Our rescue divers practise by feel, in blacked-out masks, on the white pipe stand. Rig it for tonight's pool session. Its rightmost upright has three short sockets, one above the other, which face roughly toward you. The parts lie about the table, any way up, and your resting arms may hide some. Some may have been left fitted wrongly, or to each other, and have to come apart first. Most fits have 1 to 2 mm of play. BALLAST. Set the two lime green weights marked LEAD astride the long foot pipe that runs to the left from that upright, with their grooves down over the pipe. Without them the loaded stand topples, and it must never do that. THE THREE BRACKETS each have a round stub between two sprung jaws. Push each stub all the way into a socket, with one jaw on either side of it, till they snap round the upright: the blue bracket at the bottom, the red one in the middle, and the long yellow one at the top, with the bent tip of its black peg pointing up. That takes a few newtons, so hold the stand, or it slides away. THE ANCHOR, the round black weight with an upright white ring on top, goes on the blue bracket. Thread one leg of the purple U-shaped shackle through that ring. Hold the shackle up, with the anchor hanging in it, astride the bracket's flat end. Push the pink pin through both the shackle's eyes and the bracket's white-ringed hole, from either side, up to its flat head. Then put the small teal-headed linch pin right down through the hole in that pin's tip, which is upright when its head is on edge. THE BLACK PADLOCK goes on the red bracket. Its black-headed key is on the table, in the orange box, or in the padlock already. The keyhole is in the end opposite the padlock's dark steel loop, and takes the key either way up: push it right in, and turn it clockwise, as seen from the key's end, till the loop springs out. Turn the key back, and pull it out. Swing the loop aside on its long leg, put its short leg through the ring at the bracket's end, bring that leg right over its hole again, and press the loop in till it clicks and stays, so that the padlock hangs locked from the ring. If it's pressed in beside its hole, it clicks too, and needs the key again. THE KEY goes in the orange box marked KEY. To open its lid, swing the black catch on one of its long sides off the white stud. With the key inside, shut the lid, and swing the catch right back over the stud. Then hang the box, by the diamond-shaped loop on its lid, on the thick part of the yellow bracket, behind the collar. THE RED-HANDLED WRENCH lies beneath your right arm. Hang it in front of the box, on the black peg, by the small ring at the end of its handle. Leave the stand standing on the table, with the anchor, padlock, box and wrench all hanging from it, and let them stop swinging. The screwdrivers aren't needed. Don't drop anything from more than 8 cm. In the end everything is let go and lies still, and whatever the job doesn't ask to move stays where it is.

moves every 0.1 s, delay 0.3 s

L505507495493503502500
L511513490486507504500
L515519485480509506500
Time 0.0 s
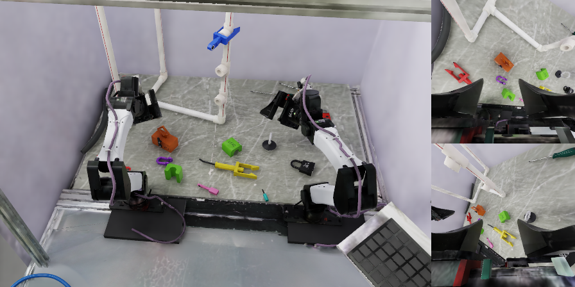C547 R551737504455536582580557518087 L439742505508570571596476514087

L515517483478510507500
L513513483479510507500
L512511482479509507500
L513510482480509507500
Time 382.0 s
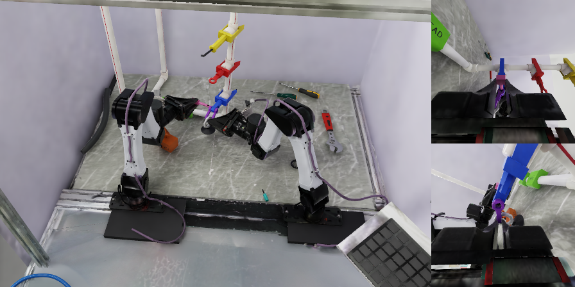C547 R495759519424495564524590536010 L483752542561497579500400496019

R497501496 L525504478498508500490
R497501496 L527504476498509501490
R496501495 L529504474499510501490
R496502494499497499491 L531503472499511501490
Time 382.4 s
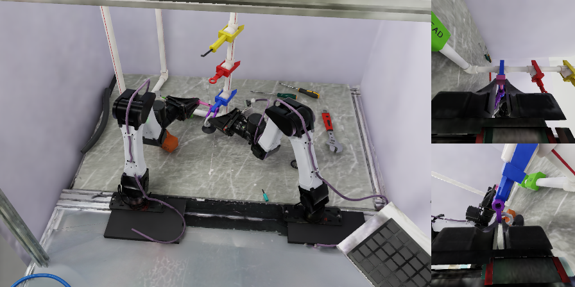C547 R496759520425495566524590535010 L483752543558497582499400497019

R495501494499497499491 L531503471499513501490
R496501494499497499491 L532503470499514501490
R496501494 L534503468499515501490
R496501494 L535503467499515501490
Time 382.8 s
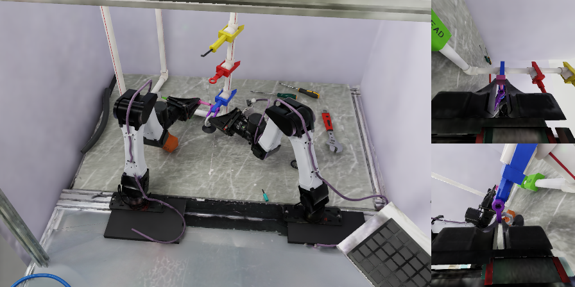C547 R496759520425495566524590535010 L484752543554497584499400497019

R496501495 L534503467499516501490
R498501497 L531503468499516501490
L530502470499517501490
R502499503 L530502469499517501490
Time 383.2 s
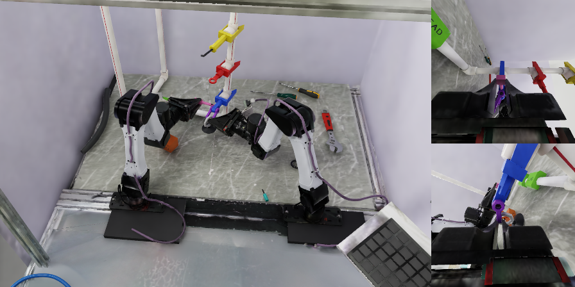C547 R495759519423495564524590535010 L485753543553497585499400498019

R502499503 L530502469499517501490
R502499502 L530502469499517501490
R502499502 L529502470499517501490
R502499502 L529501470499517501490
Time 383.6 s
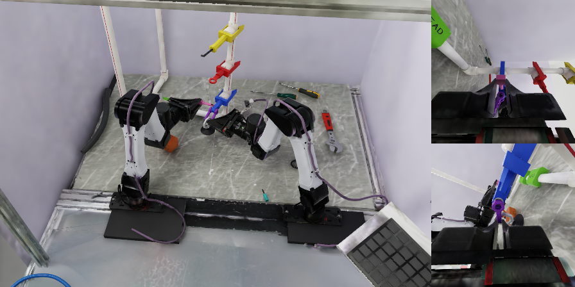C547 R495760518422496563524591535010 L485753543553498585499400498019

R502499502 L529501471499517501490
R502499502 L529501470499518501490
R502499502 L529502471499518501490
R502499502 L530501471500518501490
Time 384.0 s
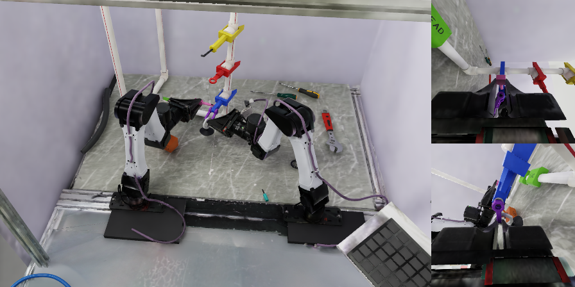C547 R495760518422496563524591535010 L485753543552498585499400498019

R502499502 L529501471500518501490
R502499502 L529501471500518501490
R501499502 L530501471500518501490
R501499502 L530501470499518501490
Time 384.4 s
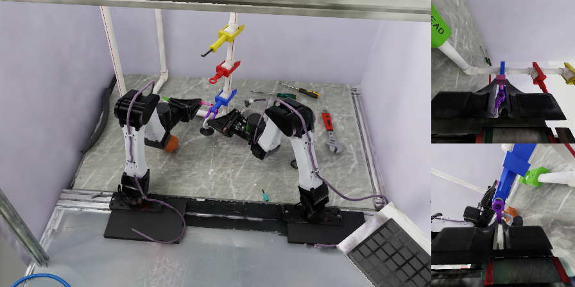C547 R495760518422496563524591535010 L485753543552498585499400498019

R501499502 L500500500500500500490
R501499502
L502500499
R502499501 L503500498
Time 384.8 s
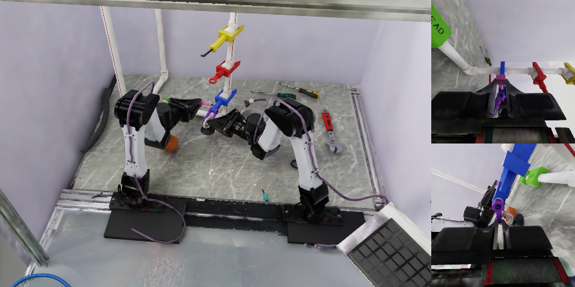C547 R495760518423496563524591535010 L485753543552498585499400498019

R502500501 L503500498
L503500498
L502500498
L502500498
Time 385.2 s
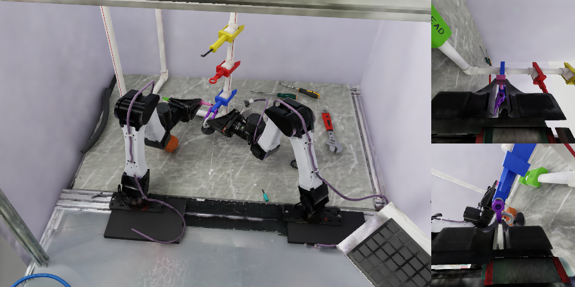C547 R494760518423496563524591535010 L485753543552498585499400498019

L502500498
L502500498
L502500498
L502500498
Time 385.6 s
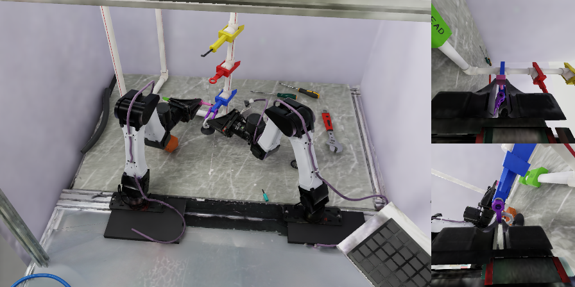C547 R494760518423496563524591535010 L485753543552498585499400498019

L502500498
L502500499
L502500499
L502500499
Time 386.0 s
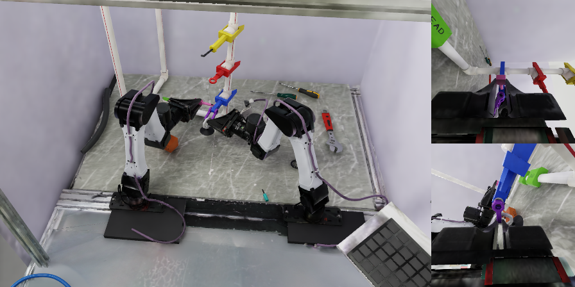C547 R494760518423496563524591535010 L485753543552498585499400498019

L502500499
L502500499
hold
hold
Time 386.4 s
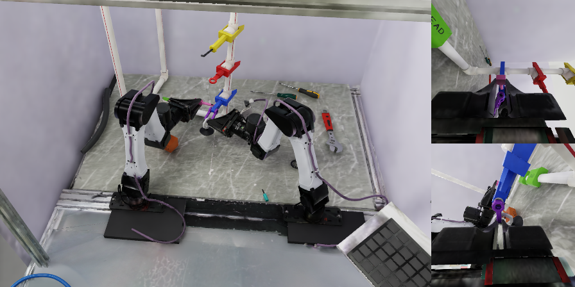C547 R494760518423496564524591535010 L485753543552498585499400498019

hold
hold
hold
hold
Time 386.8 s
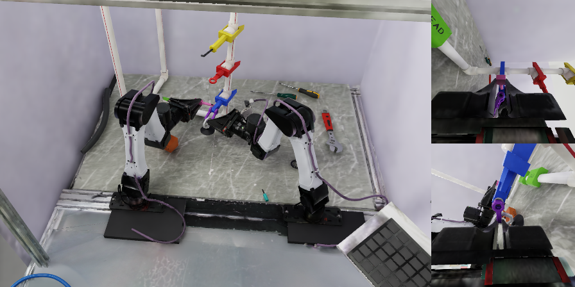C547 R495760518423496564524591535010 L485753543552498585499400498019

hold
hold
hold
hold
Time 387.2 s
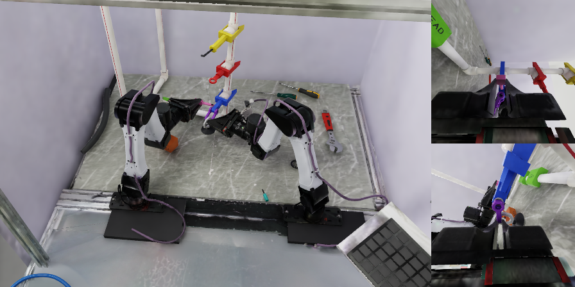C547 R495760518423496564524591535010 L485753543552498585499400498019

hold
hold
hold
hold
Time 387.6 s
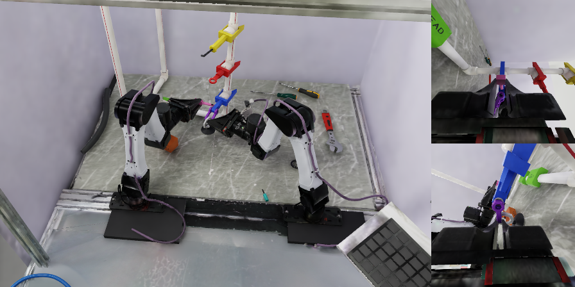C547 R495760518423496564524591535010 L485753543552498585499400498019

hold
hold
hold
hold
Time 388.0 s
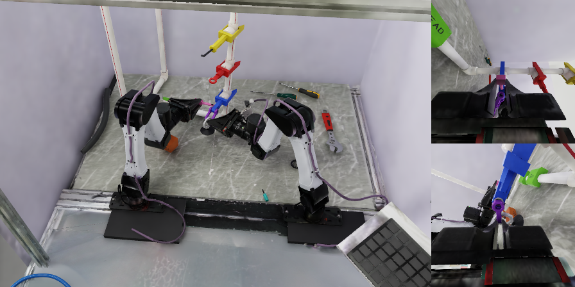C547 R495760518423496564524591535010 L485753543552498585499400498019

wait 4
L497500501
L494500502
L491500503
L488500504
L487500504
L486500504500504500490
L483500504500506500490
L484501503500509500490
R500501502 L485503501499512501490
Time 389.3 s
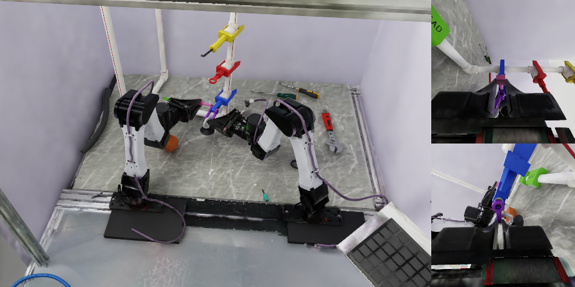C547 R495759518423496564524591535010 L485753542556498583499400498019

R501502504 L486503502498508501490
R502502505499503500491 L487504502498504500490
R504502507499504500491 L488504503
R505502508499504500491 L488504504
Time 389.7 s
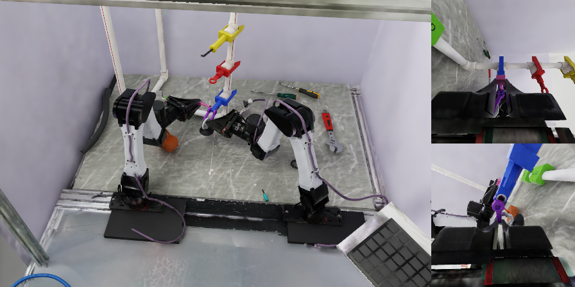C547 R493759516420495560522590537010 L485752541566496575498400497019

R505502508499504500491 L488504504
R504502507499504500491 L488504504
R504502507499504500491 L488504503498498500490
R505502508499504500491 L489504504498497500490
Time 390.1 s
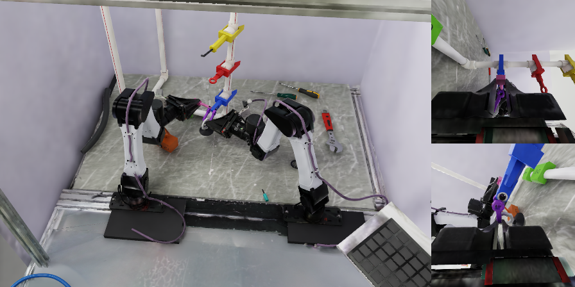C547 R493759516420495560522590537010 L485752541567497574498400497019

R506502509499504500491 L491504504498496500490
R506502509499504500491 L492504504498496500490
R505502508499504500491 L492504505498496500490
R505501508499504500491 L492504504499496501490
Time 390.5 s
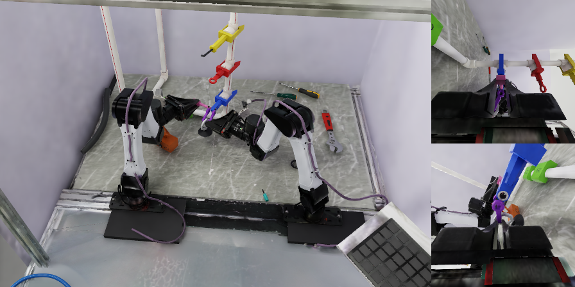C547 R492759515420495559522590537010 L484752540568497573498400497019

R504499506500503500491 L495504503499496501490
R500498501 L499504502499497501490
R489498487501493500491 L497504504499495501490
R489498487501493500492 L497503505500495501490
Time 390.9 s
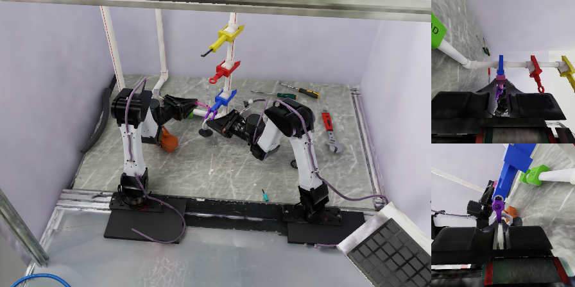C547 R497760521426497567526591533010 L482752540569497572497400498019

R489498487501493500492 L497502505500495501490
R490498488501494500492 L497501505500496501490
R491498490501494500492 L498501504500497501490
R492498490501494500492 L499500502
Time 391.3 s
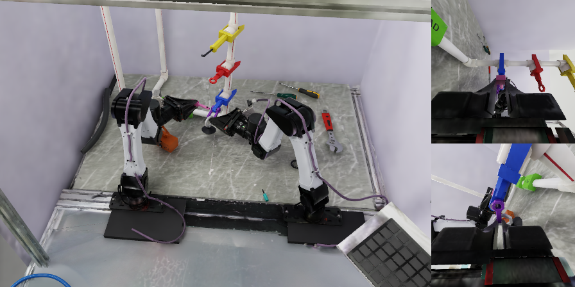C547 R497760521426496567526591533010 L482752540568497573497400499019

R492498490501494500492
R493499491501495500492
R494498492501496500492 L501498499
R498498497 L501498499
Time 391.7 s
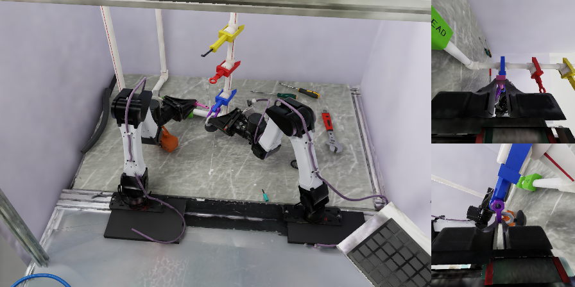C547 R496760521426496567526591533010 L481753542565498576498400499019

R500499500 L501498499
L501498499
L501498500
L500498500
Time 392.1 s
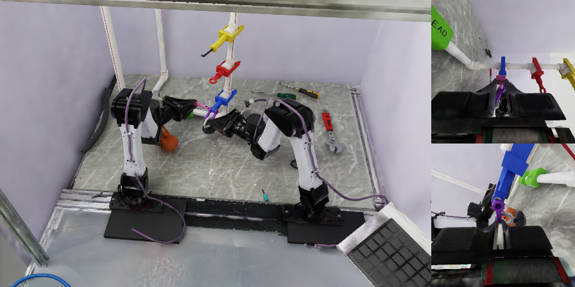C547 R495760519423496564525591534010 L481753542565499576499400499019

L500498500
R501498501 L500498500
L500498500
L500498500
